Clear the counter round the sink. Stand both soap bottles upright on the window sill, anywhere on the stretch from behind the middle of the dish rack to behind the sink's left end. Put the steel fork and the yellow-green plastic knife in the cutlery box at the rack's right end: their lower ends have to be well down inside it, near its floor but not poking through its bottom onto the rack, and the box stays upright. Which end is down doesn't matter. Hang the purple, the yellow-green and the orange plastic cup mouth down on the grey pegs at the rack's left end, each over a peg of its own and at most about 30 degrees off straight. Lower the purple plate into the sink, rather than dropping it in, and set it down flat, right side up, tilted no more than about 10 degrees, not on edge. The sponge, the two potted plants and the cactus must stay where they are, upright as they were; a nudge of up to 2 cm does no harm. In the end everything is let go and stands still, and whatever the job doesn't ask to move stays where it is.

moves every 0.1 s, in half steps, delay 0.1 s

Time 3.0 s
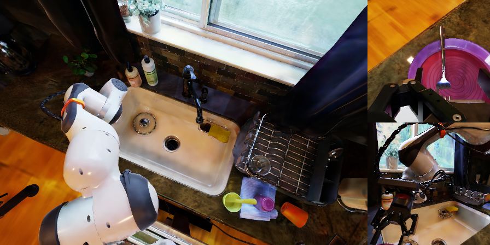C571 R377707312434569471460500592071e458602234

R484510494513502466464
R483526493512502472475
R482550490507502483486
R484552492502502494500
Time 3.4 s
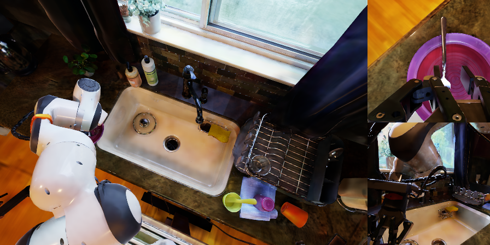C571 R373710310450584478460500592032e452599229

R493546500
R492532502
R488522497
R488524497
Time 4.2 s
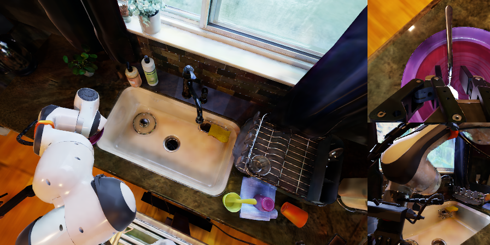C571 R369722308451585479461501592031e448604231

R494516498
R493516500
R494506501
hold
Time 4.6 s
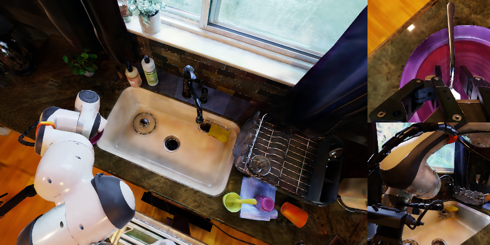C571 R369725308451585479461501592031e447605232

hold
hold
hold
hold
hold
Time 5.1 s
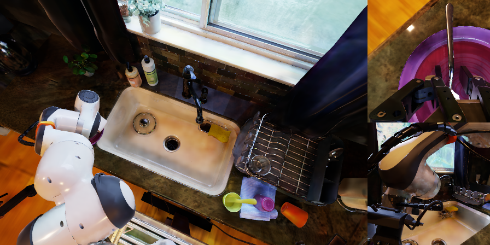C571 R368725308451585479461500592031e447605232

hold
R500500500500498500469
R500500500500498500469
R500500500500500500473
R500500500500500500483
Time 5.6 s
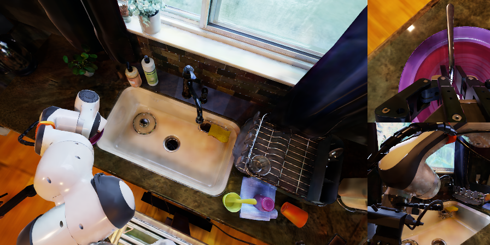C571 R368725308451585479461500592012e447605232

R500502500500500500493
R500502500500500500493
R500478500500500500493
R500456500
R507436497
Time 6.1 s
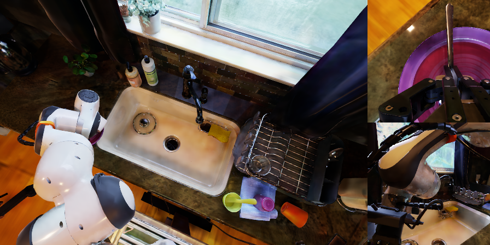C571 R368723308451585479461500592007e447604231

R514438493
R534430485
R546414478
R559398473
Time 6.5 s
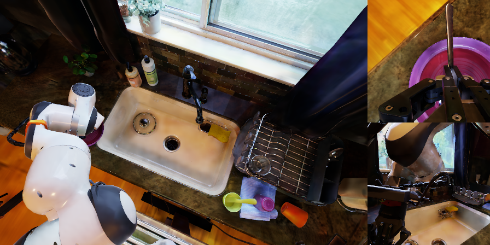C571 R372709307451585479461500592007e451597226

R559402473
R559410473
R557408473
R559404473
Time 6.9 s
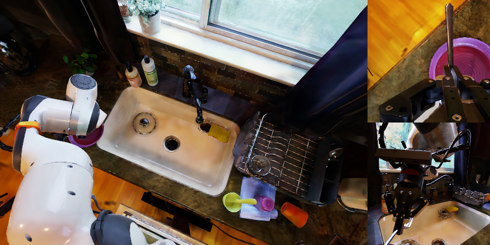C571 R383688302451584479461500592007e460585215

R559406473
R559408473
R557406473
R557406473
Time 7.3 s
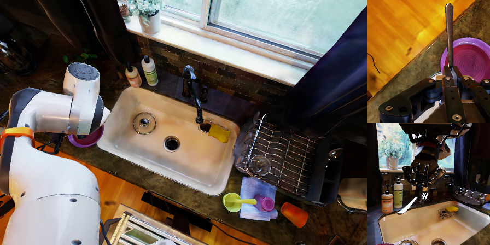C571 R395668297451584479461500592007e468578203

R558408474
R558408474
R558406474
R557404473
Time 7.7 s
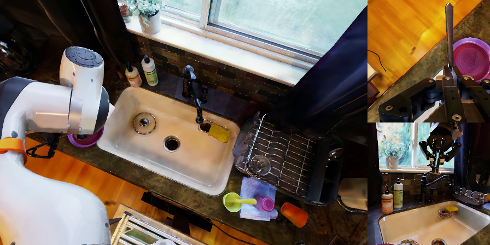C571 R406648292451584479461500592007e474574193

R558406474
R557406476
R557406476
R551418479
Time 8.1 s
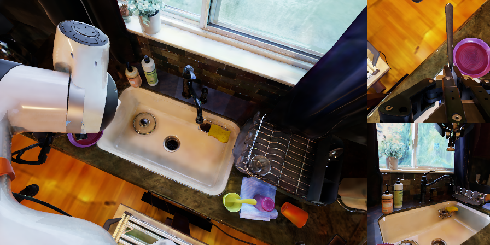C571 R418628287450584479461500592007e479572185

R544430481
R524466490
R508490496
R498506499
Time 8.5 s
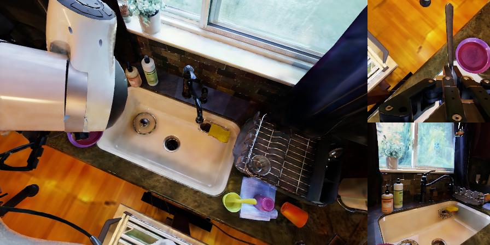C571 R425617284451584479461500592007e481572183

hold
hold
hold
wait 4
R514506512502504497493e499500502
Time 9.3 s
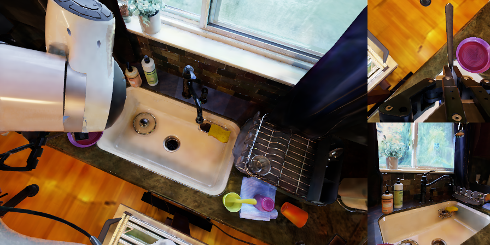C571 R425617284451585479461500592007e481572183

R552518545507510490493e499502509
R609536585512520482493e500502522
R670552620518526473493e501504537
R729560633522530464493e506506545
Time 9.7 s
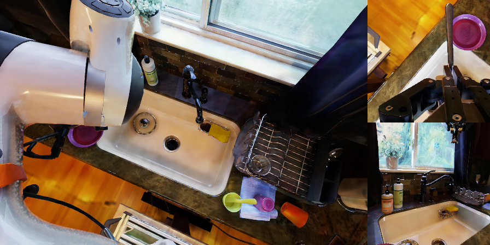C571 R441622296458590490471497596007e481572185

R783560628523534455493e511510551
R833554607520534449493e521512555
R705530554510518468493e514508536
R722524532507518464493e521510536
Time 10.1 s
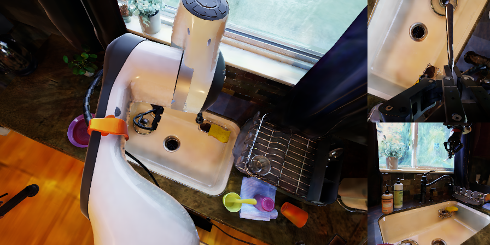C571 R500634319489599511492488599007e484574195

R804514514510524446493e535514538
R766520503505518460493e534514532
R748520476499512466493e543516534
R772490454495514446493e548520530
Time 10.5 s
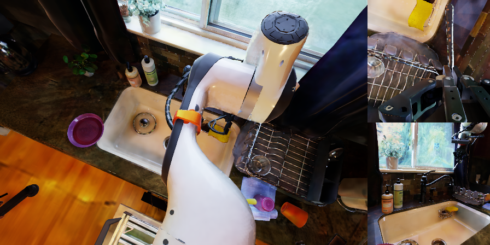C571 R553638321519597515502485599007e491577202

R747500445495512458493e543516522
R728514427492506466493e550520522
R719486411484506456493e549520516
R700490408487508465493e547518510
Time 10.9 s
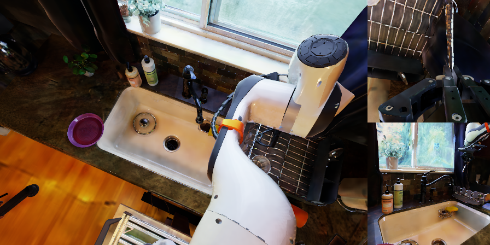C571 R603637308550586507505489599007e499580206

R682510406486502474493e555522508
R652492407480498469493e545520504
R703490350475502466493e562524494
R671508372481498475493e561526493
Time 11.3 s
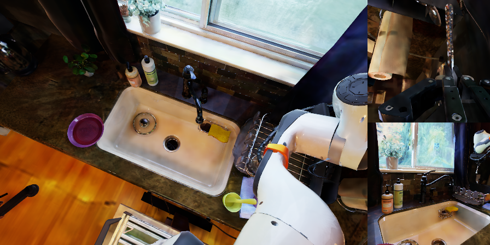C571 R644635283569572495506501600007e509584206

R594506426482498483493e538518497
R542498463490500491493e516508498
R517498482e507502497
R505500496
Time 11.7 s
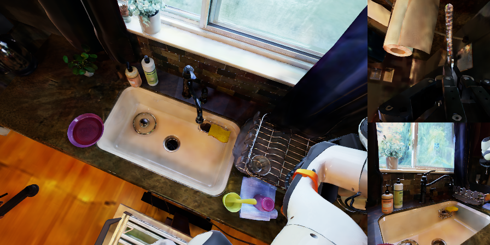C571 R664636267577563489506510599007e518587205

hold
hold
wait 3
R500528500
R500554500
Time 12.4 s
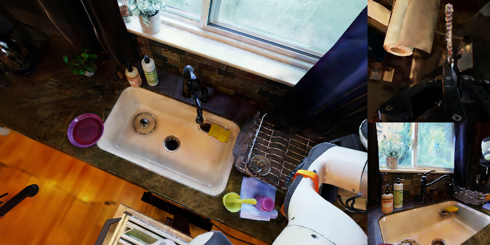C571 R664637267577563489506510599007e518588205

R501574503
R503570502
R500566500
R497570501
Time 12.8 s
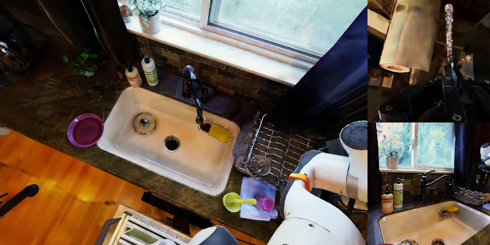C571 R664651267576563489506510599007e520589207

R496570499
R494568498
R491566496
R489568495
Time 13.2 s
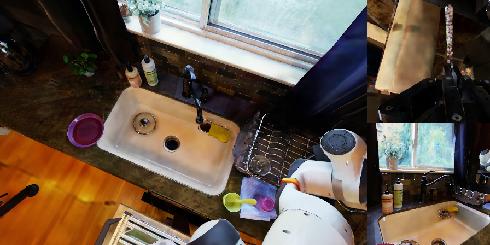C571 R663666266576563489506510599007e521592209

R489564495
R491554496
R492540497
R494532498
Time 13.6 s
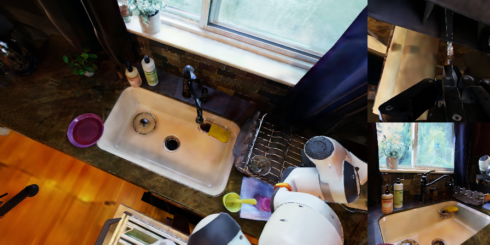C571 R660678265577563489506510599007e522594211

R497528498
R497524498
R497518501
R497512501
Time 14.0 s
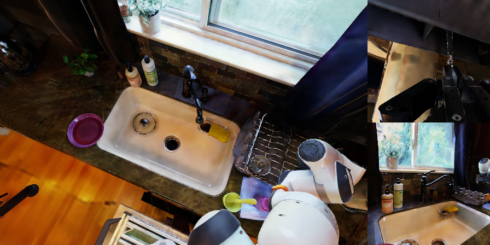C571 R659683265577563489506510599007e523595213

R497514501
R498514499
R498516499
R496516502
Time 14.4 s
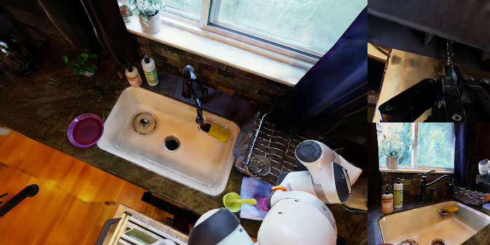C571 R659685264577563489506510599007e523596213

R496512502
R498506503
R501502503
hold
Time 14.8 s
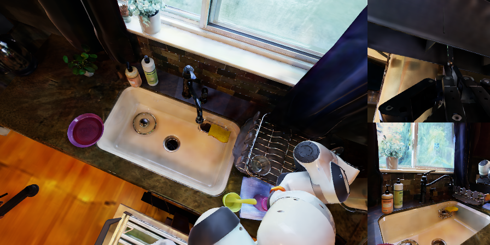C571 R659687264577563489506510599007e523596214

hold
hold
hold
R500502500500500500519
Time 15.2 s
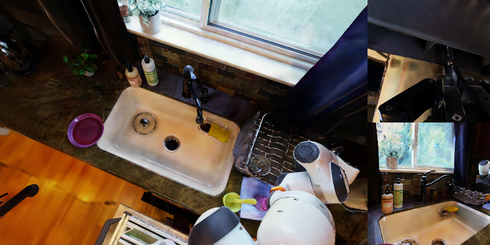C571 R659687264577563489506510599007e523596214

R500500500500500500519
R500500500500500500518
R501498498500500500508
R483484500
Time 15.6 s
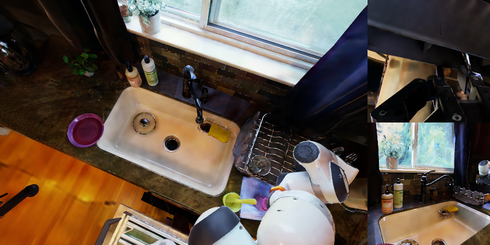C571 R659687265577563490506510599026e523596213

R463468504
R452444504497500501524
R457436500497500501524
R471424500500500500521
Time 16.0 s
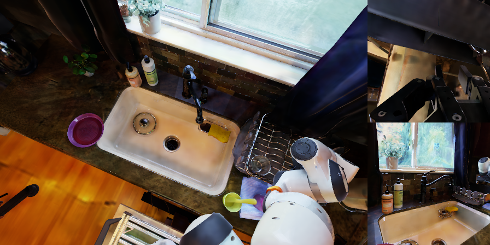C571 R652679266577563490505510599034e518591211

R479414498499500502511
R485416497
R486432500
R493470500
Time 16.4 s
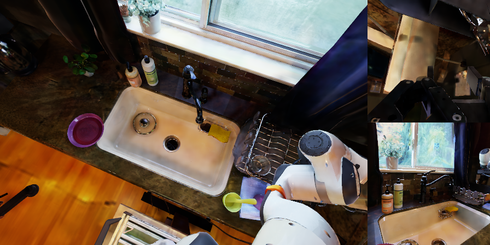C571 R649662266577563489505510599050e512584205

R498492499
R501504498
hold
hold
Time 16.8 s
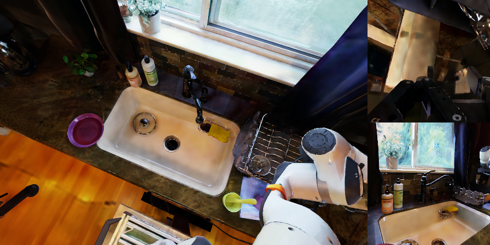C571 R648660266577563489505510599050e511583204

hold
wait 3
R484506494503510507500
R468510486505518513500
R452512482507526519500
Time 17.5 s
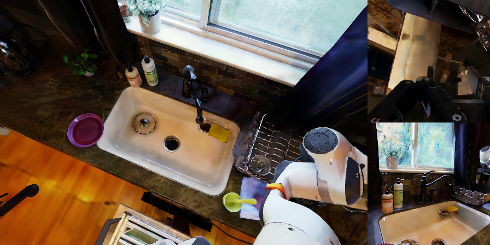C571 R647661265574566487510509599050e511583204

R447512479505530521500
R446516476506532523500
R446514480507530522500
R447512479507530522500
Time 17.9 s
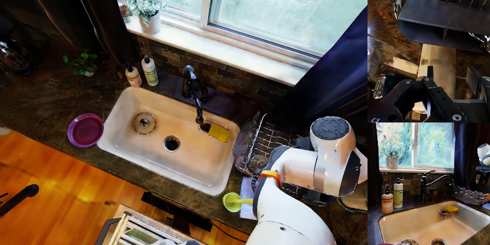C571 R636664261559577476530507595050e509582203

R446514476507530522500
R447514479507532522500
R449514480507532522500
R447512479507530522500
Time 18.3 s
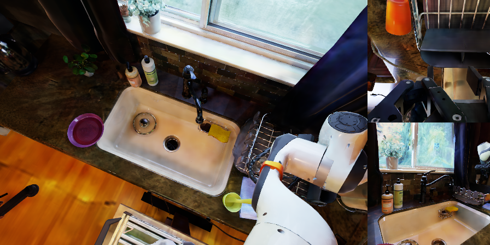C571 R625667256540586469549508587050e508582203

R449514480507530522500
R450514478507532522500
R449514480507532522500
R449514480507530522500
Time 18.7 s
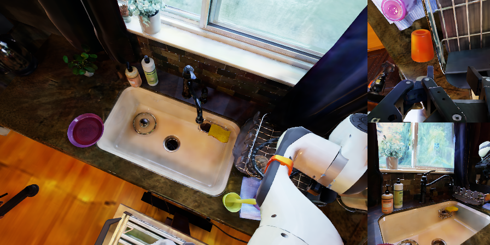C571 R614670251518593468566513574050e508582202

R449516480507530522500
R449514480507532522500
R449512480507532522500
R449512480507530522500
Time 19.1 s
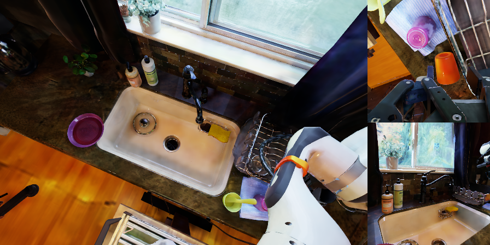C571 R603673247496596471579521558050e509582201

R449512480507530522500
R447512479507532522500
R447514479507532522500
R447514479507530522500
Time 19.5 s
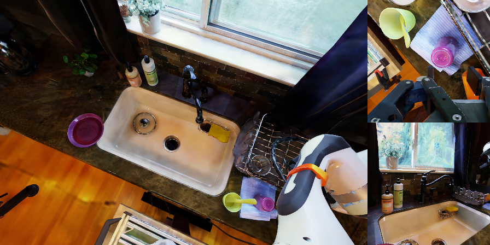C571 R592676243475595480586532541050e510581199

R447514479507530522500
R447512479507532522500
R449512480508530520500
R468508486505518511500
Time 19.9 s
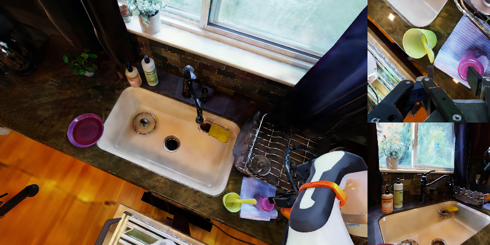C571 R582679239457590493587544523050e510580195

R473506489503516509500
R473506494502516511500
R470508487504516512500
R479506488502514508500
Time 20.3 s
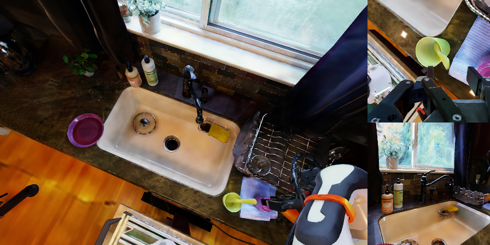C571 R576681237449586501585551515050e509579193

R480502494503512507500
R483504493503508507500
R484504492501508506500
R486502493501508506500
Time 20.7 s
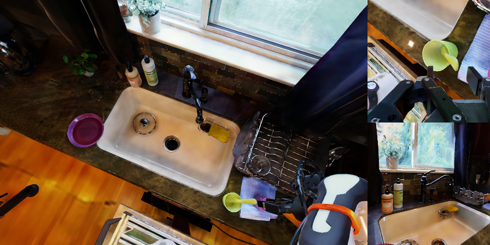C571 R572682236445583507583554509050e508578191

R484502494501510506500
R489502495501508506500
R493502496
hold
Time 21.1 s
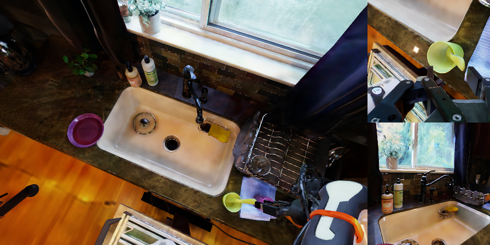C571 R570682235443581511582557506050e508578190

hold
hold
R493522500500500500484
R487546501503502499484
R486562503506502499487
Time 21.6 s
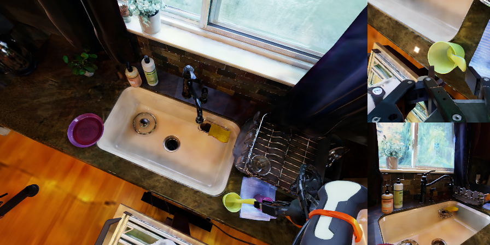C571 R569684235442581511582558506042e508578190

R489552502
R493536503503502499500
R496530502
R494526501
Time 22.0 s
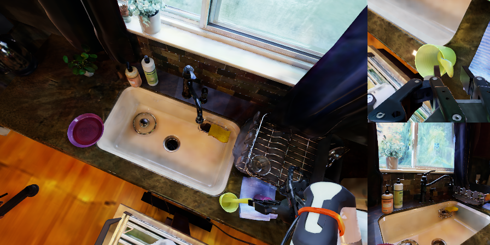C571 R567694235443581514582557506034e509579191

R497522501
R496516502503502499500
R499512502
R498512499
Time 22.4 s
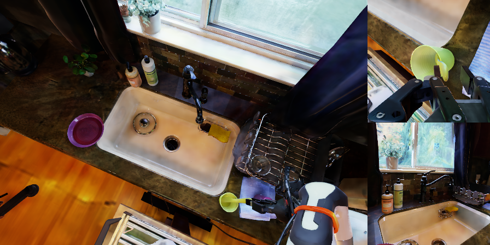C571 R566698235443581515582557506034e510579192

R498512499
R497516501
R497516501
R499508502
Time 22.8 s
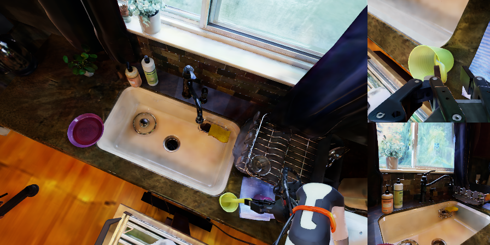C571 R566700235443580515582557506034e510579192

hold
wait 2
R494500501
R489500502
R486500503500498500500
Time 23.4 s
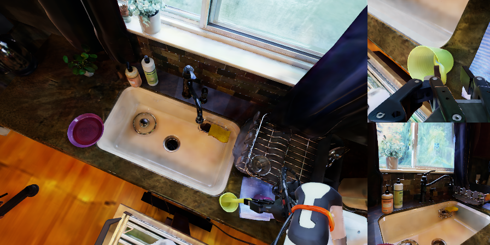C571 R565701236443580516582557506034e510580192

R486500503
R487500501
R488500499
R494500498
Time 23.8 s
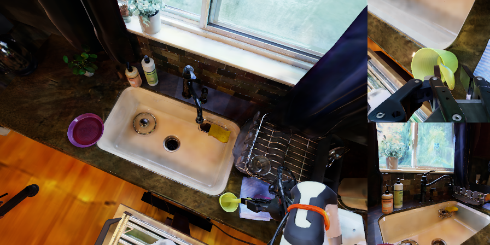C571 R562701236442580515582557507034e509579192

hold
hold
hold
R498500499498498499467
